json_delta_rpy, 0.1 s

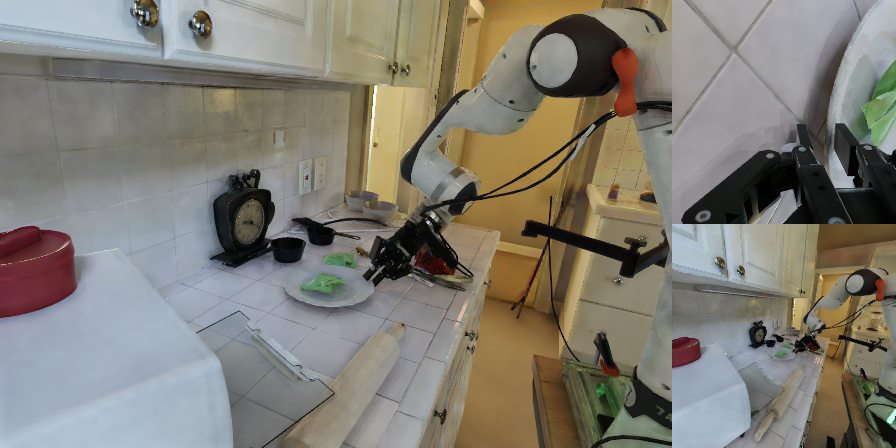R 520 -273 25, 54 44 -72, 56 45 70, 24. Camera 325 624 455, 30 -90 -31, -94 -33 6

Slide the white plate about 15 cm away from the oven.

{"arm": {"position": {"x": 0.0, "y": 0.4, "z": 0.1}}}
